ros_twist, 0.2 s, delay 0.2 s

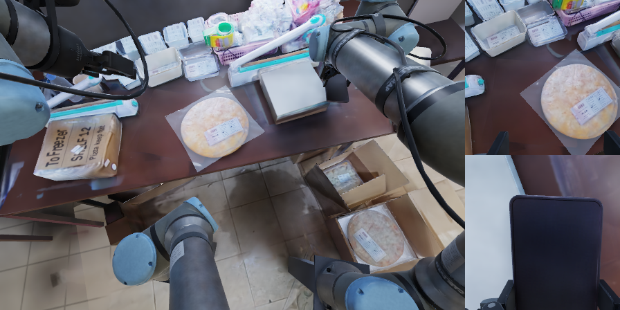R 672 -234 126, 0 -1 -100, 8 -100 1, 76. L 376 341 433, 50 0 -87, 2 -100 1, 88. Camera 82 0 759, 38 15 -92, 16 -98 -9

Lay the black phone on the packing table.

right_twist: {linear: {x: -0.003, y: -0.144, z: -0.143}, angular: {x: 0.00, y: 0.00, z: 0.00}}
right_gripper: {position: 0.036}
left_twist: {linear: {x: 0.000, y: 0.000, z: 0.000}, angular: {x: 0.00, y: 0.00, z: 0.00}}
left_gripper: {position: 0.088}
